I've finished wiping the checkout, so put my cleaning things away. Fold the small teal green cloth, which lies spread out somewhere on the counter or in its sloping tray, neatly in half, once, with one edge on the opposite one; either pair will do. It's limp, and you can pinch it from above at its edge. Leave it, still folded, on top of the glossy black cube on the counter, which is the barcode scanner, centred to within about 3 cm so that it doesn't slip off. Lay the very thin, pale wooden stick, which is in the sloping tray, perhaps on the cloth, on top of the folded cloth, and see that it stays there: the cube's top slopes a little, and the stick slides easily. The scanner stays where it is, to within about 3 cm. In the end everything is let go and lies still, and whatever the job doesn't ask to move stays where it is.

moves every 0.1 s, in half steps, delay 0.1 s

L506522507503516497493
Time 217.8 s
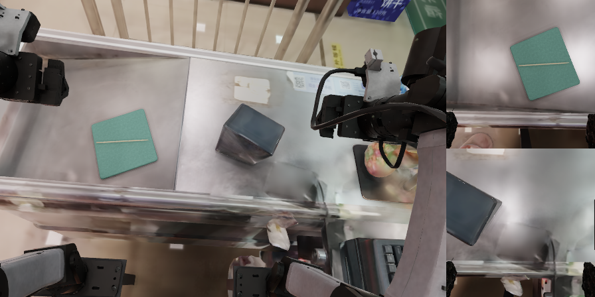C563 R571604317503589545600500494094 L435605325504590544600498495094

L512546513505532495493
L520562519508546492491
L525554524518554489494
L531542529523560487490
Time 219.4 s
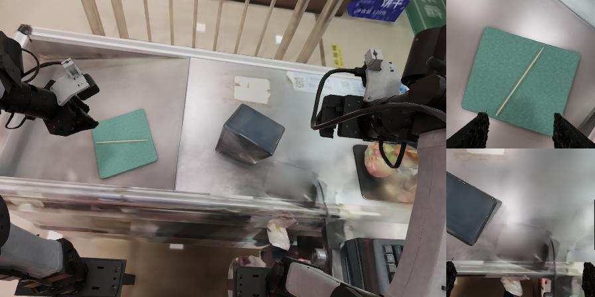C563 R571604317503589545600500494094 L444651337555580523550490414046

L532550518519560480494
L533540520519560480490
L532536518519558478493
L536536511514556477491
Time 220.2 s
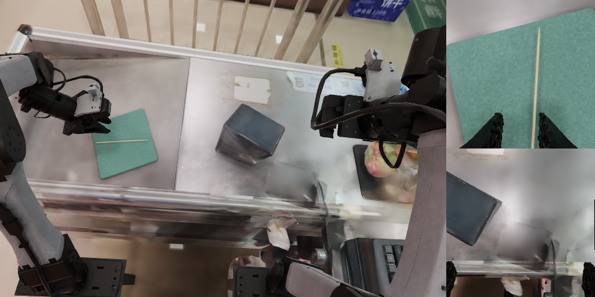C563 R571604317503589545600500494094 L448672344567574502504500400028

L531518485496506485500
L531522483492504486500
L530522481492504486500
L529518484492502486500
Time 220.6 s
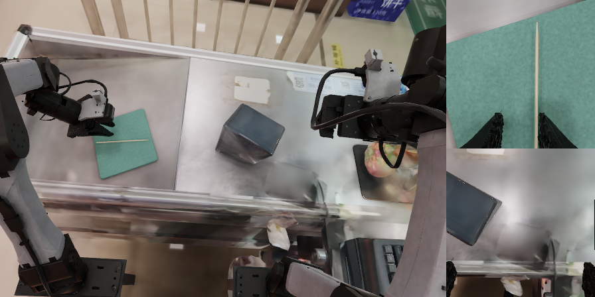C563 R571604317503589545600500494094 L449675344567574502501502400028

L528518482490502486500
L528516482489502484500
L528518482489502484500
L528512480489500484500
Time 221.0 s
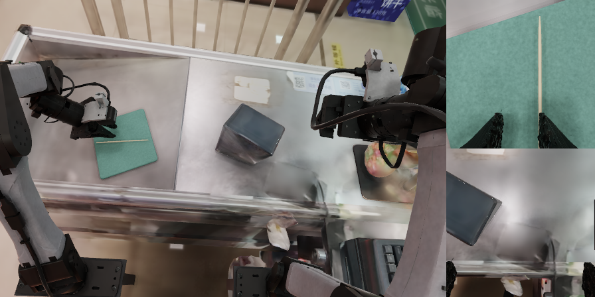C563 R571604317503589545600500494094 L449678345567574502501502400028

L526506480489500484500
L526500480489500484500
L526498480487500485500
L526498480487500485500
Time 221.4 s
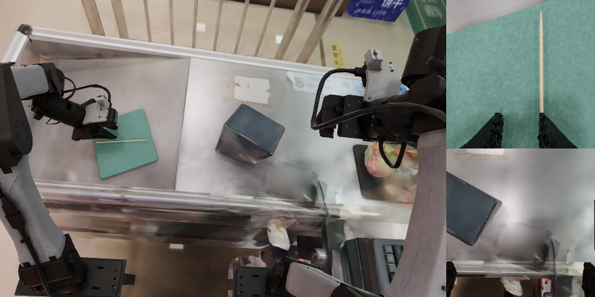C563 R571604317503589545600500494094 L449679345567574503501503400028

L525498479487500485500
L521496480488500487500
L516494481489500491500
L510494483492500494500
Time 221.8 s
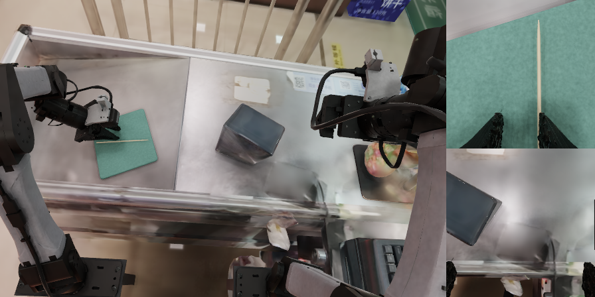C563 R571604317503589545600500494094 L452679344571571501501501400028

L507498488493500498500
L502500491
hold
hold
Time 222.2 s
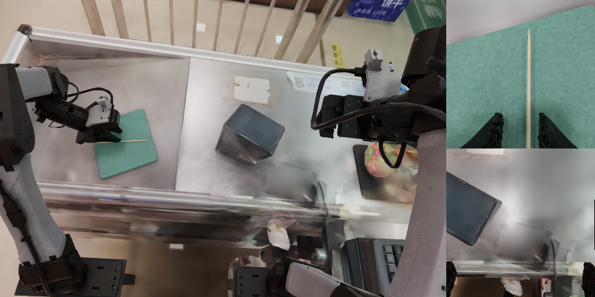C563 R571604317503589545600500494094 L453679342572569499501498400028

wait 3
L499502498
L502506491
L502506491
L503508495
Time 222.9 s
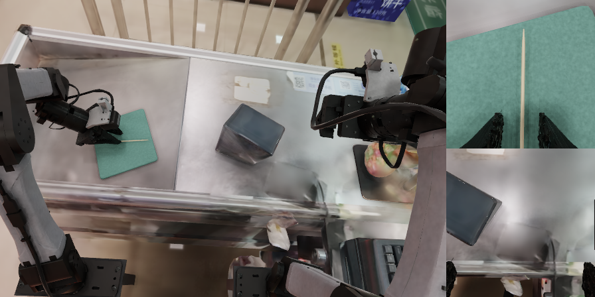C563 R571604317503589545600500494094 L453680339572569497501495400028

L501508504507500502500
L500508506509500502500
L499510513509500504500
L500512516511500503500
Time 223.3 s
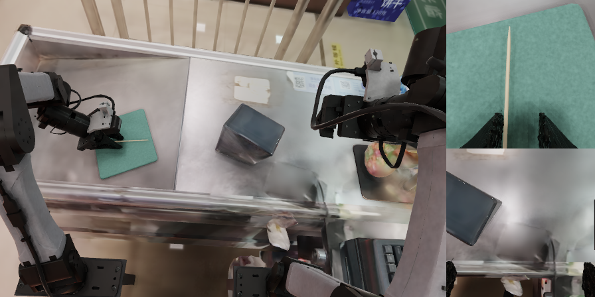C563 R571604317503589545600500494094 L454681338573569496501493400028

L500512516509500504500
L500518515509498502500
L500520515507498502500
L499522513507498502500
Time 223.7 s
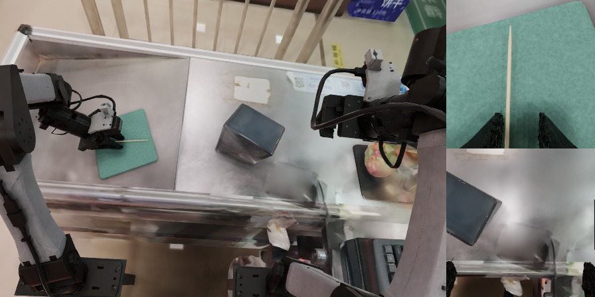C563 R571604317503589545600500494094 L454682338573568497500495400028

L500500500500500500500
hold
hold
hold
L500500500500500500472
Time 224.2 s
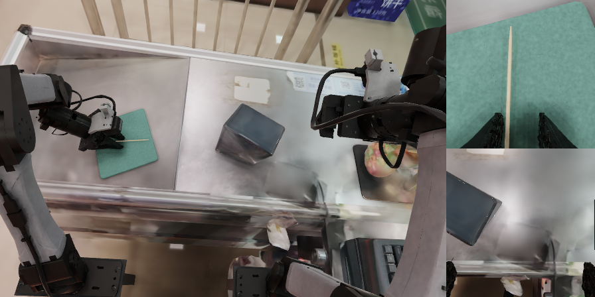C563 R571604317503589545600500494094 L455682338573568497501495400028

L500500500500500500472
L498502501501500502490
hold
hold
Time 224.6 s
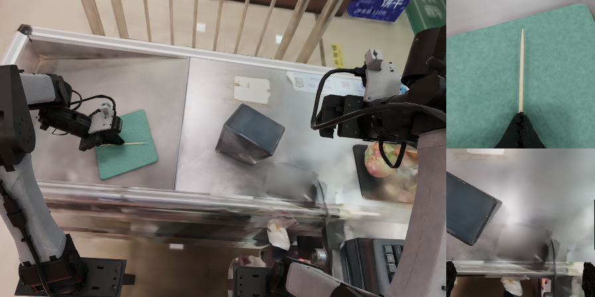C563 R571604317503589545600500494094 L455681338573568497501495400002

hold
L494478500
L490452501
L480410501
L472368510
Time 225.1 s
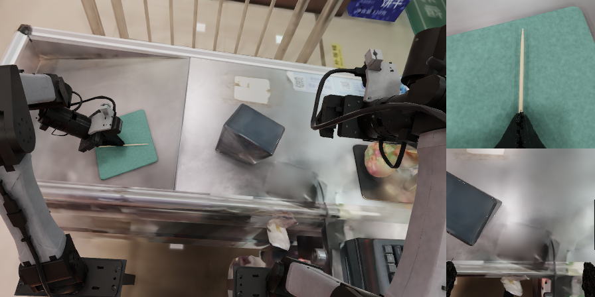C563 R571604317503589545600500494094 L455680336574567494500490400002

L475380515511500503499
L480412510509500502499
L487454497
L491474498
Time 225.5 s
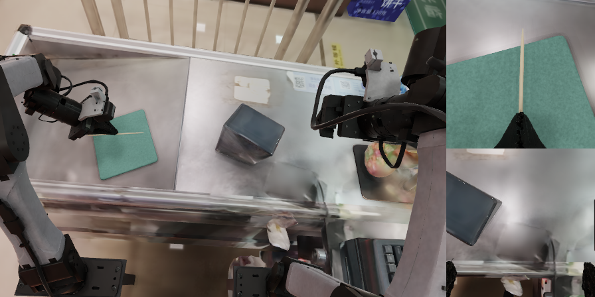C563 R571604317503589545600500494094 L453667338574567495500492400002

L489478505507500502499
L488478510509500504499
L489480511509500504499
L492482510509500504499
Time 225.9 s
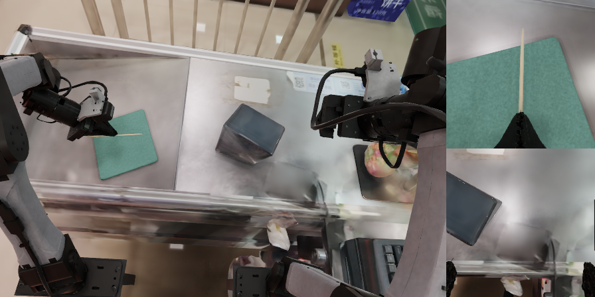C563 R571604317503589545600500494094 L452667338574567494500491400002

L495484505507500502499
L499490502
hold
hold
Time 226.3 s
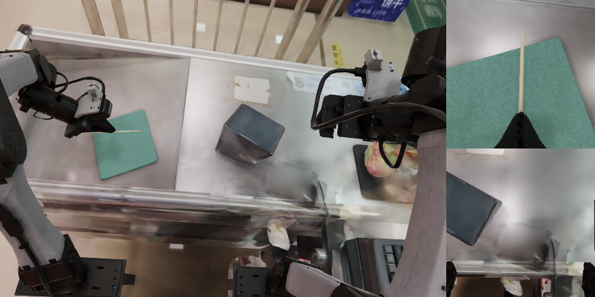C563 R571604317503589545600500494094 L452664338573568496500494400002

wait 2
R472512504500498500494 L473492507501490502499
R446526509502496499494 L446484515500480506499
R424534511 L424476519498472509499
R447516511508502500500 L442478514498478507499
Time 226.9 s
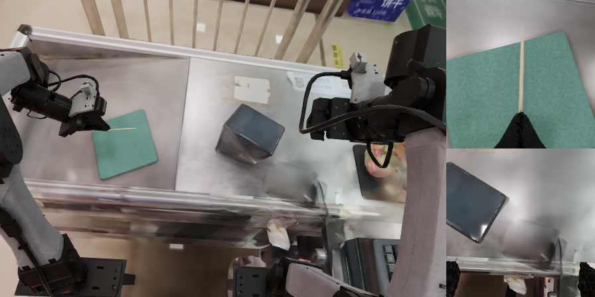C563 R563610317499591541600501500088 L445663341571570503508496400002

R452508515513506501494 L447480512496478507499
R450510520515508500494 L445484513493476506499
R431522519513504501500 L431484519492472508499
R449512518513506501500 L442488516493476506499
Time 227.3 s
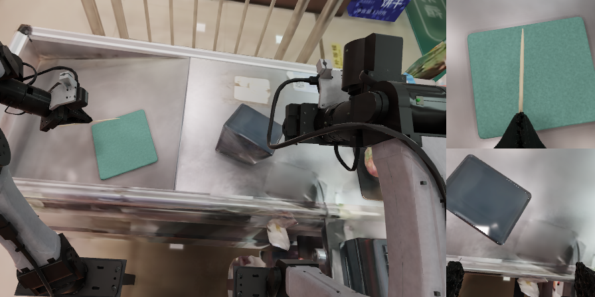C563 R552614318498591541600500503083 L435659344568573511519498402002

R454510521513508501494 L446494515493474506499
R448510523515508500494 L448500514491474505499
R429520522513504501500 L437500521491470507499
R447514519511506501500 L446500521493474506499
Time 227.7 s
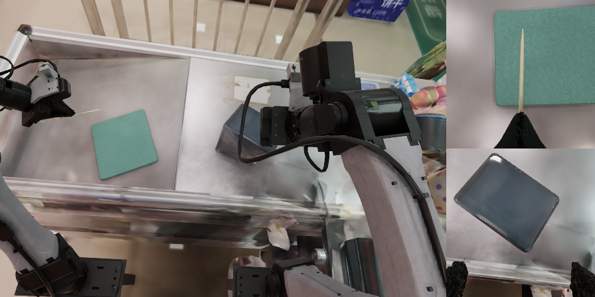C563 R542619319498590543600500505077 L425656346563576519531499405002

R451514524513508503494 L443508520491472505499
R445520528511508501494 L440514525491472505499
R426532527509504502500 L424516533491466507499
R444526524509506502500 L439522527493472504499
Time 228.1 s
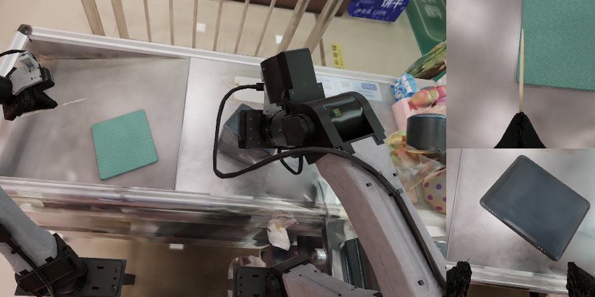C563 R532622320497589545600500507072 L415653349556578528543501410002

R447524525509508502494 L437534528490472503499
R443524526511508501494 L432536533491472505499
R424530527509504502500 L414534542494468508499
R444526524509504502500 L431534536495472505499
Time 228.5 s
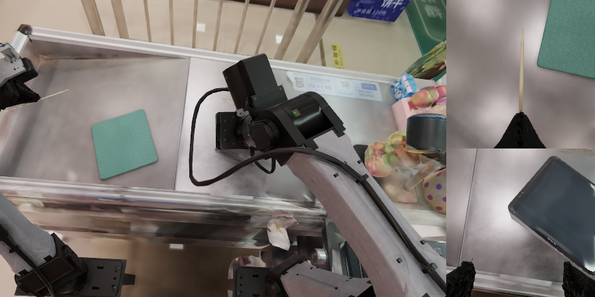C563 R522627322496589546600500509066 L406652352549581532555500416002

R444524524509506502494 L457536526495482504499
R440524525509506502494 L481538520496490499499
R422532526509502502500 L489536520498494499499
R440524523509504502500 L491536519
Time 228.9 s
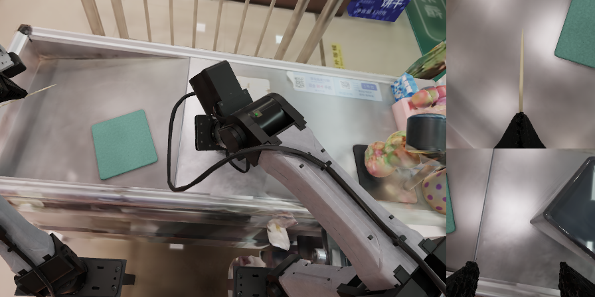C563 R512633323496589545599500510061 L401652353546582534560500420002

R440518525511504503494 L491536519
R435516526512504505494 L492532517
R420524526511502503500 L495518514
R436516524509502504500 L496504509
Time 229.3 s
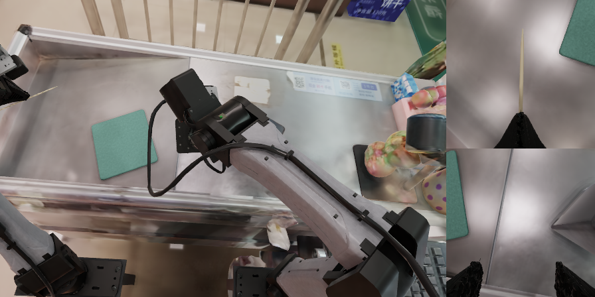C563 R503640324495589545599499512055 L400657355546582534562498421002

R433506529512504507494 L499498504
R426500533515504508494
R410508533515502508500
R428508526512502505500
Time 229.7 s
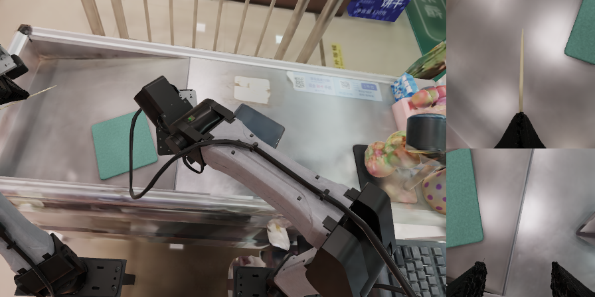C563 R492644326494588546599499514050 L400657355545582535562499421002

R430510525512502505494
R427508528512502507494
R411512531514500506500
R428508524512502505500
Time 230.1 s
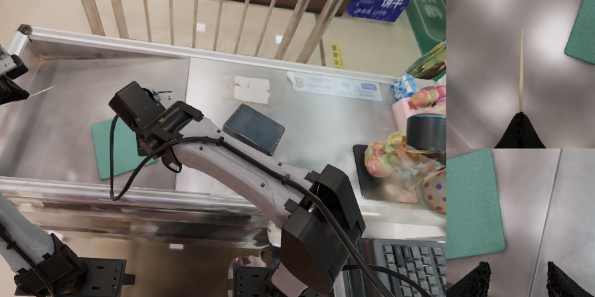C563 R482649328493588547599499516044 L400657355545582535562499421002

R428510524512502505494
R426512527512502505494
R412518528512502505500
R429514522510502506500
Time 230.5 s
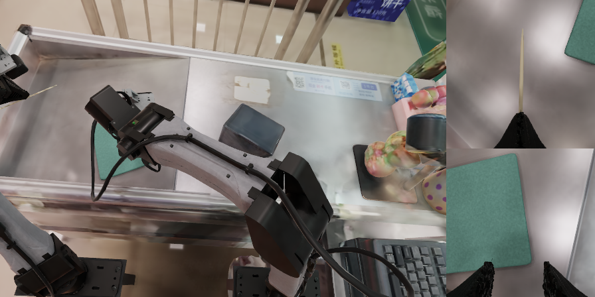C563 R472654330491587549598500518038 L400657355545582535562499421002

R431516519510502506494
R427514522510500506494
R412520526510500506500
R429516520509500504500
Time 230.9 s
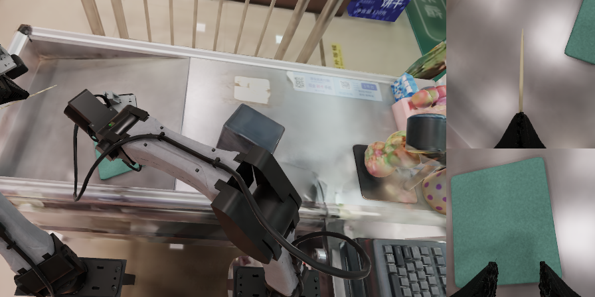C563 R461658332489586549598501520033 L400657355545582535562499421002

R431520515509500502493
R428522516509500502493
R415526521509500504500
R439526513506502500500
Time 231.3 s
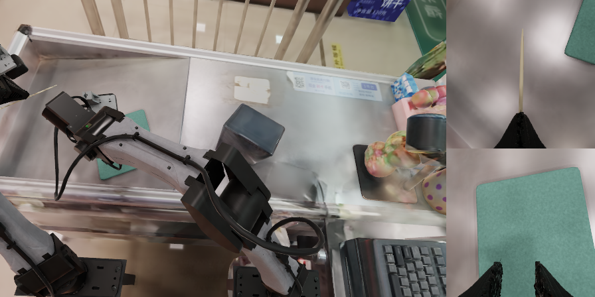C563 R449662334486585551597502522026 L400657355545582535562499421002

R446534509506500498493
R444538509505500496493
R435540512
R450540506503500495500
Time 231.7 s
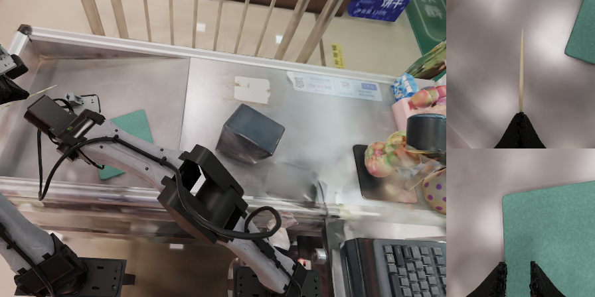C563 R438667337483583553597504524020 L400657355545582535562499421002

R478546496502500493500
R498548494500502492500
R504548499502504493500
R502554499502504493500
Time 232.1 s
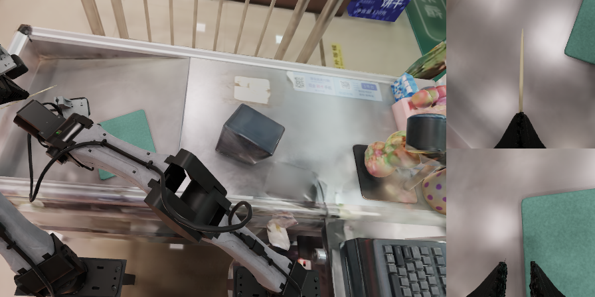C563 R435671337483583552597504525020 L400657355545582535562499421002

R500554500503504495500
R500550500
R498544501
R496540501
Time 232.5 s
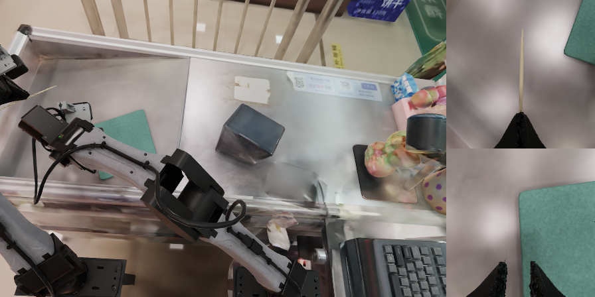C563 R435676337484584552597503525020 L400657355546582535562499421002

R496540501
R498542501
R499536498
R499532498
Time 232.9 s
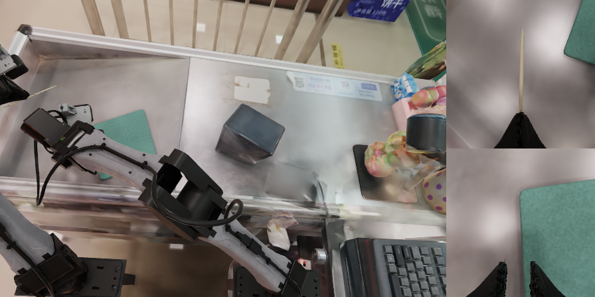C563 R434678337484584552597503525020 L400657355546582535562499421002

R499526498
R499526498
R499526498
R499526498
